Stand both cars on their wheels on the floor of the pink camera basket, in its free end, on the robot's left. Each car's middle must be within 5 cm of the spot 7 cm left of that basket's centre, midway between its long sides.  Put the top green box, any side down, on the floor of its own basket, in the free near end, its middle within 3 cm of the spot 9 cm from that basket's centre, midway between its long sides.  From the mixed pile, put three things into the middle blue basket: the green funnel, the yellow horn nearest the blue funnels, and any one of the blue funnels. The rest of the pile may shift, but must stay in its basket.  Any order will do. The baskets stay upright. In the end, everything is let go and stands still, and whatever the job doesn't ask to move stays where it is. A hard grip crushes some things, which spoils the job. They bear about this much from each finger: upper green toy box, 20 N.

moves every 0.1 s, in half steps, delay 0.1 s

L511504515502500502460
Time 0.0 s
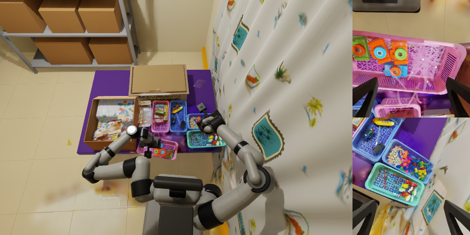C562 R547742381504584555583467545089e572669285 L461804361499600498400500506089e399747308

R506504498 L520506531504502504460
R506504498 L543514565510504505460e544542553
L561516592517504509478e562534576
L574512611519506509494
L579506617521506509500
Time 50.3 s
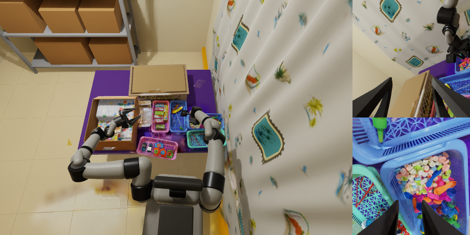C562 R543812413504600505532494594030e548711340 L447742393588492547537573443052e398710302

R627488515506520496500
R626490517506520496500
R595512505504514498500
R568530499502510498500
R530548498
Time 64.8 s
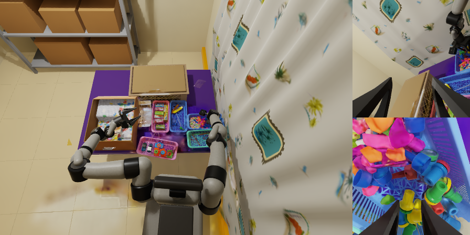C562 R572827418509599512552485584028e551728341 L447742393588492547537573443052e398710302

R498528496
R498522496
R496516496
R500508496
R500504496
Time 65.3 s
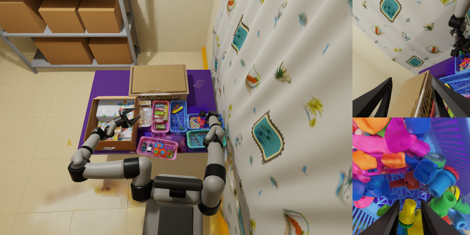C562 R572831419509599511552486584028e549732341 L447742393588492547537573443052e398710302

R500502496
R500502496
hold
hold
hold
hold
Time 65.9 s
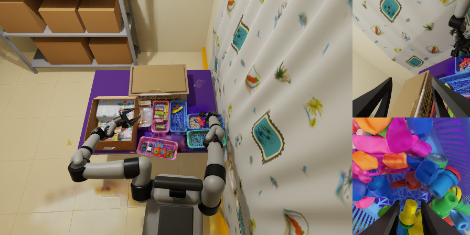C562 R572831418509599511552486584028e549733341 L447742393588492547537573443052e398710302

R500502500500500500495
R502500500500500500495
R500500500500500500492
R500498500500500500492
R500498500500500500492
R502498502502500500493
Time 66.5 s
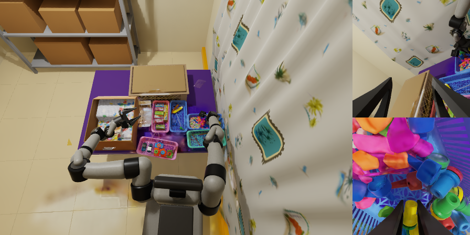C562 R572831418509599511552486584016e549733341 L447742393588492547537573443052e398710302

R500500500500500500495
R498502498500500500495
R500500502500500500495
R500488500500500498506
R496476500
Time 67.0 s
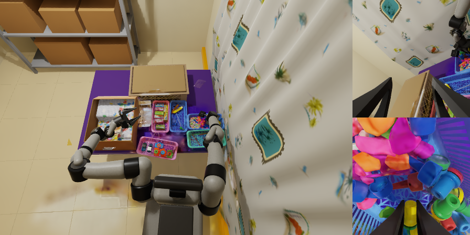C562 R571831418508599510551487585015e550730341 L447742393588492547537573443052e398710302

R490452499
R502432500
R510436503
R512452505
R510478499
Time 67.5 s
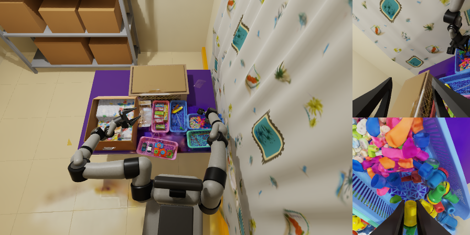C562 R567819419508599511551486585015e553722341 L447742393588492547537573443052e398710302

R508496495
R510500497
R510500497
R510500497
R510500497
R506500498
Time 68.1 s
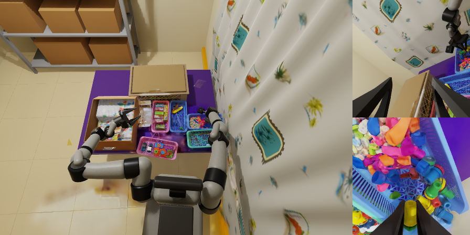C562 R568819418508599511551486585015e553720340 L447742393588492547537573443052e398710302

hold
hold
hold
R484496501502498500500
R468492504502494500500
R428480509504488500500
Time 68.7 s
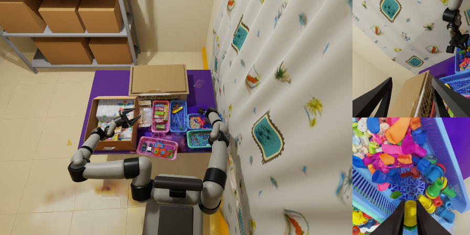C562 R566819417508599511550486585015e552719340 L447742393588492547537573443052e398710302

R403470515508484499500
R367474518510476499500
R361482516508476499500
R363490516508476499500
R363494516508476499500
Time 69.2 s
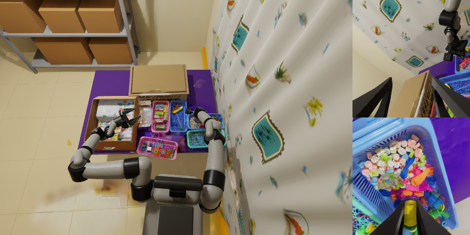C562 R541815420508598519536480591015e545716341 L447742393588492547537573443052e398710302

R361498514508476499500
R361500514510476499500
R390516510508482499500
R414534504504486500500
R452554501502492500500
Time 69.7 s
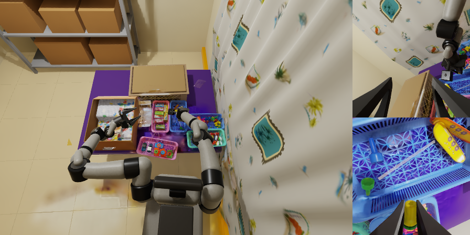C562 R513817423506596526520473594015e532720341 L447742393588492547537573443052e398710302

R476566500
R486562497
R484550495
R480530497
R482518499
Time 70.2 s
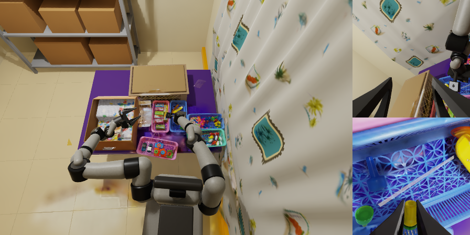C562 R512829423507596527520472594015e526731341 L447742393588492547537573443052e398710302

R484508499
R488502499
R488500499
R488498499
R488498501
R490500501
R490500499
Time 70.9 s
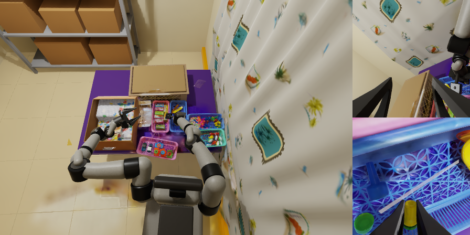C562 R511830423506596527520473594015e525732341 L447742393588492547537573443052e398710302

R494498500
hold
hold
hold
hold
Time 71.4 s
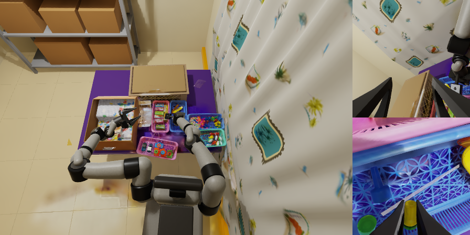C562 R510830423505596527519473594015e525732341 L447742393588492547537573443052e398710302

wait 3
R500500500500500500520
R500500500500500500520
R500486500500500500513
R500474500
R502444500
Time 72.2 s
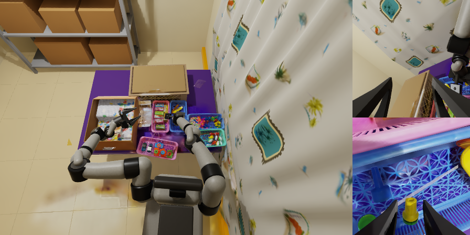C562 R508828423504596527517473595033e526729341 L447742393588492547537573443052e398710302

R514424501
R524402498504504496500
R524394492504504496500
R517392481
R516392477
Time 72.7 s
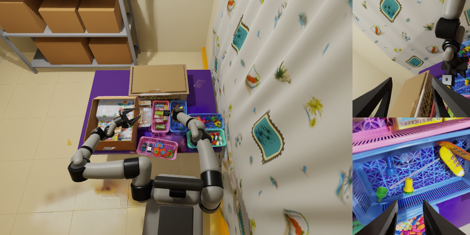C562 R508807419504597525517474595033e532712340 L447742393588492547537573443052e398710302

R515418481
R515442491504504498500
R514474495
R510492495
R508498499
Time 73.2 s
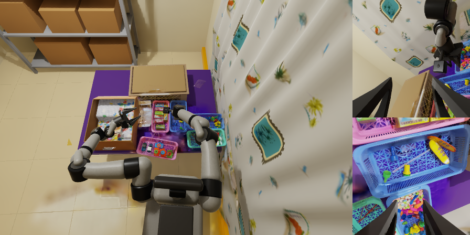C562 R509795416505596527517473595033e535700337 L447742393588492547537573443052e398710302

R508500497
R508500497
R506500500
hold
hold
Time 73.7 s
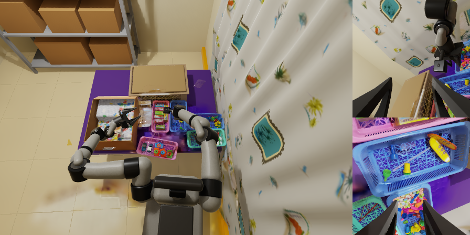C562 R510795416505596527518473595033e535700337 L447742393588492547537573443052e398710302

hold
hold
hold
hold
hold
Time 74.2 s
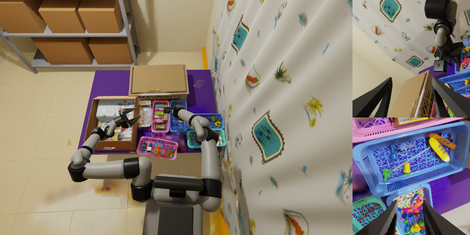C562 R510795416505596527518473594033e535700337 L447742393588492547537573443052e398710302

hold
hold
hold
hold
hold
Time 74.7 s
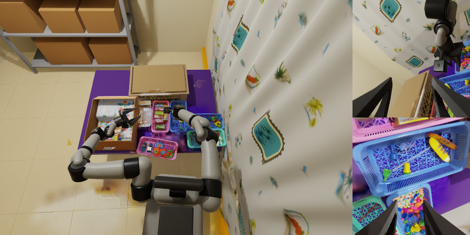C562 R510795416505596527518473594033e535700337 L447742393588492547537573443052e398710302

done
